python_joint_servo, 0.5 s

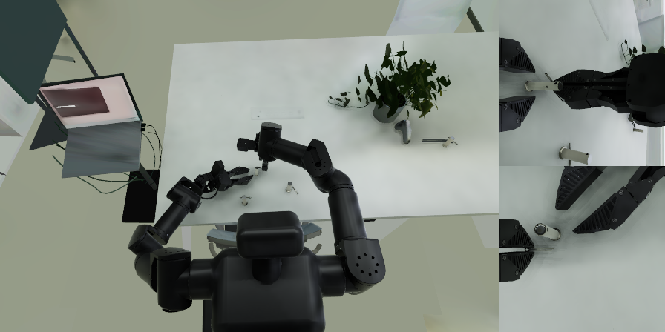R joints -90 -4 114 -53 -49 53 50, 561 -48 34, 1 0 -100, 98 -18 1, 5. L joints -29 36 -45 -80 29 9 -35, 530 31 34, 41 -81 -42, -90 -45 0, 31. Camera -134 39 1266, 50 -1 -87, -4 -100 -1
right.servo_j([-1.563, -0.066, 1.996, -0.930, -0.856, 0.917, 0.866])
right.gripper.move(0.005)
left.servo_j([-0.512, 0.632, -0.782, -1.403, 0.513, 0.152, -0.611])
left.gripper.move(0.031)

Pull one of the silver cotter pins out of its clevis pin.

right.servo_j([-1.488, -0.045, 1.943, -0.860, -0.757, 0.908, 0.894])
right.gripper.move(0.000)
left.servo_j([-0.502, 0.645, -0.777, -1.419, 0.519, 0.149, -0.613])
left.gripper.move(0.032)
